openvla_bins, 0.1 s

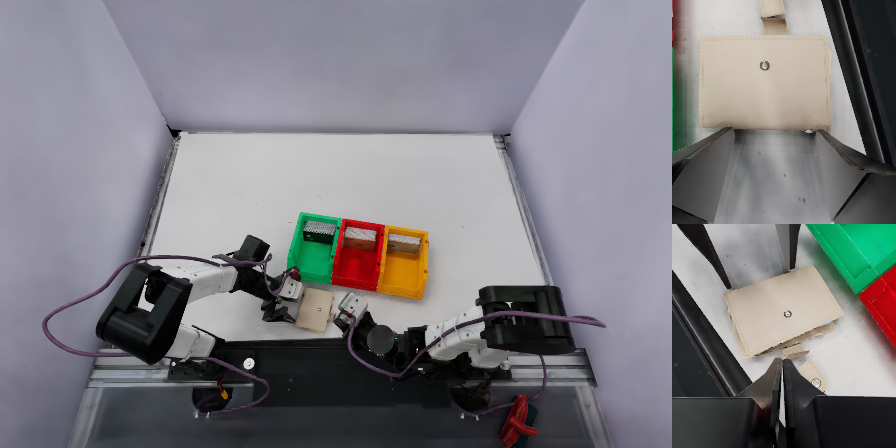R 5 240 912, -75 -29 59, 59 -69 41, 0. L -103 213 957, 80 45 39, -22 82 -52, 67. Camera 957, 1 -52 -86

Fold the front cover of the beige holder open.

128 128 128 128 128 128 0 128 128 128 128 128 128 186
